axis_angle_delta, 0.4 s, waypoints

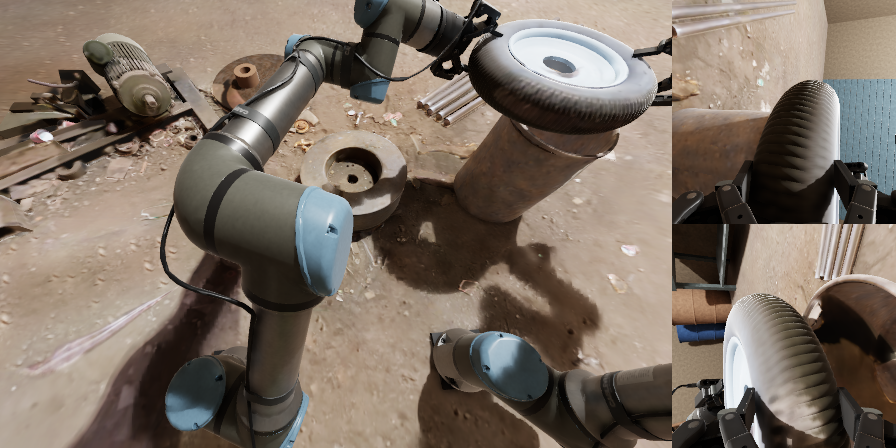R 531 -628 438, 56 67 -48, -33 -35 -88, 73. L 635 -352 436, 12 -92 -38, 7 -37 93, 74. Camera 63 28 772, 44 -2 -90, -7 -100 -1

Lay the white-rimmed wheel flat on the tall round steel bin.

right position: -1.2 -6.9 -1.3; rotation: -0.02 -0.63 0.77 0.8; gripper: 6.3
left position: -1.6 -6.8 -1.2; rotation: -0.01 -0.57 0.82 0.7; gripper: 6.3
